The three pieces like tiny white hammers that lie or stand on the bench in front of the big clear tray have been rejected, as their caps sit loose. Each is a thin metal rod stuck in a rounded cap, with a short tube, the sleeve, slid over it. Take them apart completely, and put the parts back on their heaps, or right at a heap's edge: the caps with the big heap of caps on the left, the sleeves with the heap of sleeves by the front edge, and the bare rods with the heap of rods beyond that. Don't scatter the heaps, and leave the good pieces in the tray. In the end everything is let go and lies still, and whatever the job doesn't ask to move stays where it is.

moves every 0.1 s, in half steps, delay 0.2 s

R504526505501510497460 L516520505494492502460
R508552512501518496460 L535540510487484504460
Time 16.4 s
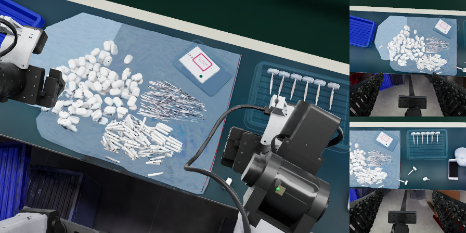C569 R539647289515589542595500468094 L432647325514588545596499471094

R512574517505528494460 L549560516480478504479
R520566523512536490474 L551570522478470505500
R527552525517538486483 L543566522480464504500
R530548530519542486495 L543562522482462503500
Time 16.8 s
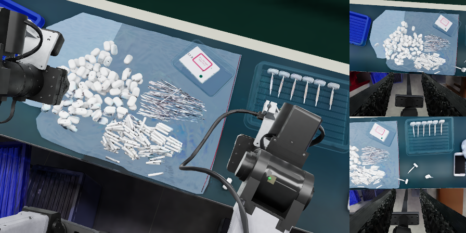C569 R539661289516592536592499461034 L440654326511592537597499475055

R531550532519542486500 L544562522482462503500
R530550530517542488500 L542562521480462504500
R530550530519542488500 L543566518478462505500
R533552532519544488500 L545566517480462502500
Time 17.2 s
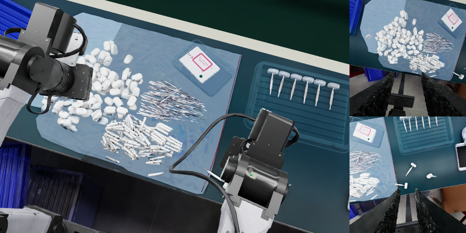C569 R540673292524591534586497448030 L447662329505596529599498487055

R531552532517542488500 L547558517482464502500
R531554532517542486500 L550554518484466501500
R532562534515544487500 L552552519483466499500
R530566530513542488500 L551548518483468499500
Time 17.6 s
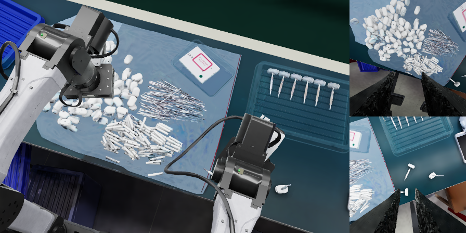C569 R542686295533589532574496433030 L456676331500599515600500504055

R532566530513542488500 L555548514482468497500
R532556530515540487500 L554546511482470495500
R530548528514536490500 L552542505483472493500
R527538525514532490500 L545536503483476493500
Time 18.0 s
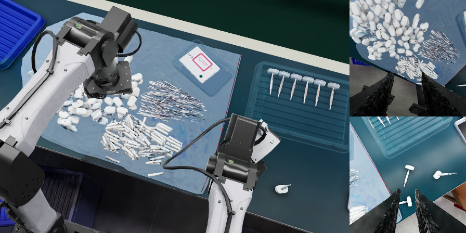C569 R544698297540588527564494423030 L462683335497600508599501516055

R522520518512524490500 L533520498488482495500
R519516513510522491500 L529516497488486495500
R516516510506520492500 L525514494488488495500
R514522506504518492500 L525516494489488497500
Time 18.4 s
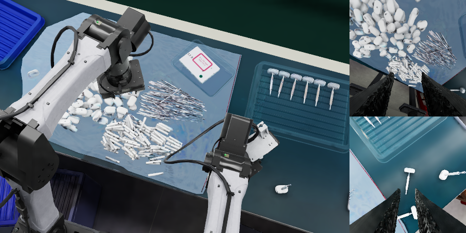C569 R546705300545586525554496416030 L468689337499600503597500526055

R513522502502516493500 L525518492489490497500
R513518500502514493500 L523516493489490497500
R511516503502514493500 L523512493489492497500
R511516501502514493500 L522512495489492497500
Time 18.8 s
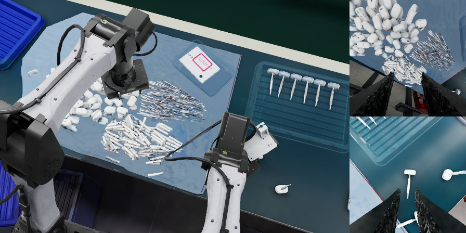C569 R547708302548585523549497413030 L470692338501600499595500530055

R510518499500512494500 L520514492489492499500
R510512497500510494500 L515510489489494499500
R510506497500508494500 L513506488492496500500
R507502496500508494500 L511502488494498500500
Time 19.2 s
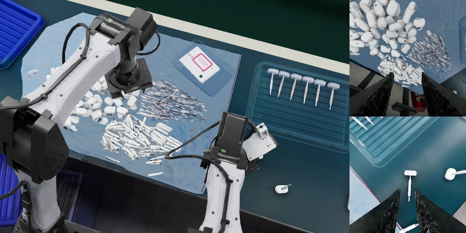C569 R547710303549584523546497411030 L472694339502600498594499533055

R507502496498506494500 L509500489494498500500
R506504494498506494500 L509500489494498500500
R506504494498504494500 L507500489494498500500
R505502494 L505502488492498500500
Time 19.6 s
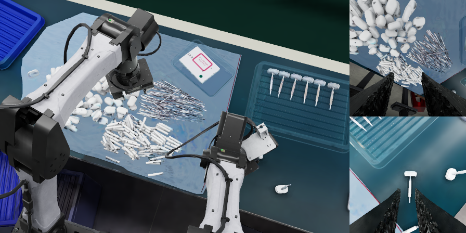C569 R548711303550584522544497410030 L473694339502600498594499534055

L500504487492498502500
L496502487492500502500
L494500487495500504500
L495498491
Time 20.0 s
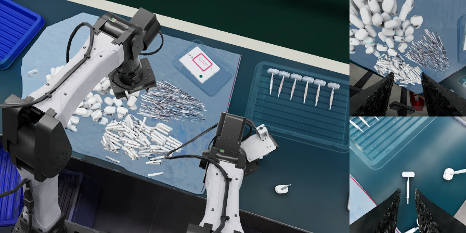C569 R549711302552583521543496410030 L474694338503600496594498535055

L496498495
hold
hold
hold
